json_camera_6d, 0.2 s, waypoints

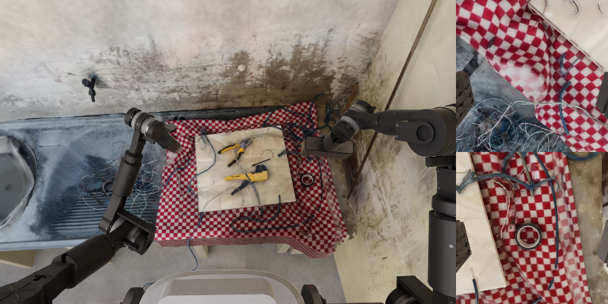R 313 10 1143, 4 22 97, 99 10 -7, 80. L -209 -40 1220, 22 21 95, 71 64 -30, 80. Camera 1285, -2 -45 -89
{"right": {"position": [0.313, 0.010, 1.143], "rotation": [0.114, -0.969, 0.218, 0.992, 0.101, -0.068], "gripper": 0.080}, "left": {"position": [-0.209, -0.040, 1.220], "rotation": [0.669, -0.743, 0.009, 0.711, 0.636, -0.299], "gripper": 0.080}}

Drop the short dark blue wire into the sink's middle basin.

{"right": {"position": [0.314, 0.010, 1.143], "rotation": [0.111, -0.970, 0.217, 0.993, 0.098, -0.069], "gripper": 0.080}, "left": {"position": [-0.005, -0.048, 1.220], "rotation": [0.781, -0.580, -0.233, 0.477, 0.794, -0.378], "gripper": 0.080}}
